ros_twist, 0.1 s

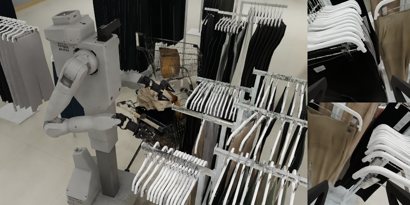R 451 -222 1187, 95 -6 -30, 8 -90 44, 77. L 456 228 1201, 94 -4 -34, -15 -94 -30, 89. Camera 890 -1474 2338, -26 78 -56, 95 32 0

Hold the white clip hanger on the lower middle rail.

right_twist: {linear: {x: 0.095, y: 0.148, z: -0.029}, angular: {x: -0.80, y: -0.28, z: 0.14}}
right_gripper: {position: 0.067}
left_twist: {linear: {x: 0.000, y: 0.000, z: 0.000}, angular: {x: 0.00, y: 0.00, z: 0.00}}
left_gripper: {position: 0.089}
